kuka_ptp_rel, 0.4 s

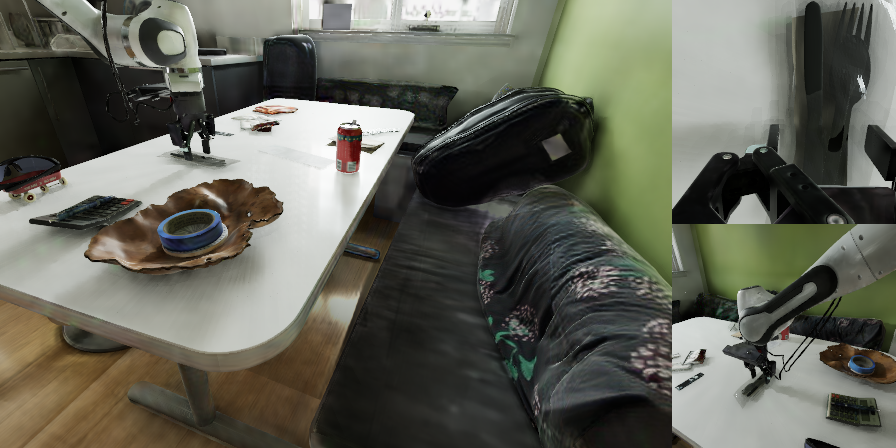R joints 33 64 -12 -62 12 125 92, 684 334 21, -1 -1 -100, 95 31 -2, 66. Camera 267 -510 327, 66 55 -51, 65 -76 4

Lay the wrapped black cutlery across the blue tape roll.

PTP_REL {A1 0.05, A2 0.62, A3 0.03, A4 -0.23, A5 0.18, A6 0.85, A7 -0.08}
GRIP(66.1)
